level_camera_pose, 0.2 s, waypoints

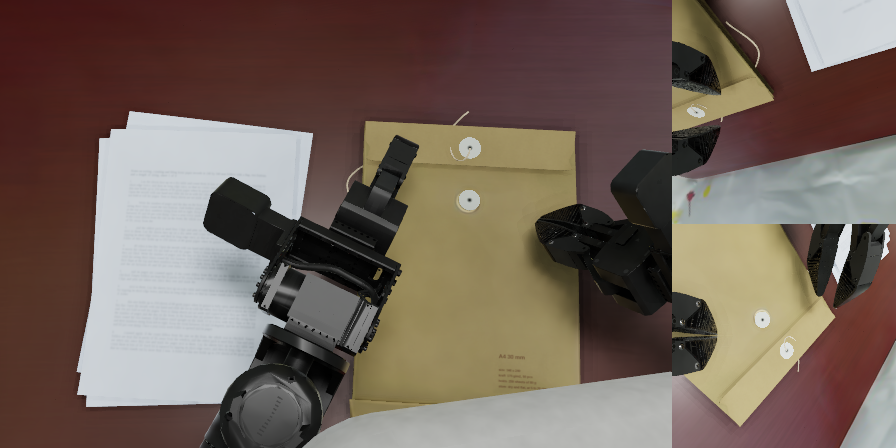R 219 824 208, -43 79 43, 70 0 71, 0. L 66 809 275, 30 61 73, 31 -79 53, 30. Camera 875, 0 97 25, 100 0 0
R555706302457579543570500571000 L516702319530561573531421553030

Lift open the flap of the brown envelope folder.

L521704319531562572526421556030
